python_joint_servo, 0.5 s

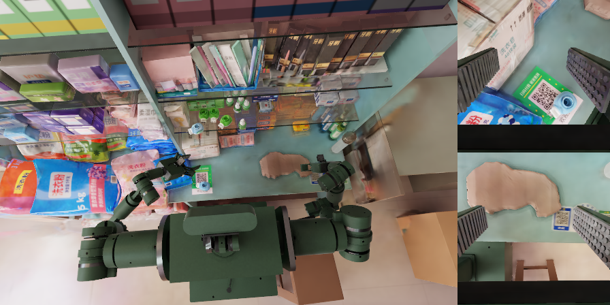R joints 122 -85 72 135 16 -145 -151, 317 -432 266, 31 1 -95, 3 -100 0, 85. L joints -92 -76 144 -138 -5 87 -9, 396 151 224, 41 -51 -76, -78 -63 0, 71. Camera 10 -24 1397, 34 -1 -94, -7 -100 -2
right.servo_j([2.124, -1.485, 1.264, 2.350, 0.286, -2.532, -2.643])
right.gripper.move(0.085)
left.servo_j([-1.612, -1.330, 2.519, -2.410, -0.094, 1.523, -0.153])
left.gripper.move(0.071)

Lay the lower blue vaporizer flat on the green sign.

left.servo_j([-1.932, -1.508, 2.451, -2.265, -0.149, 1.699, -0.319])
left.gripper.move(0.073)
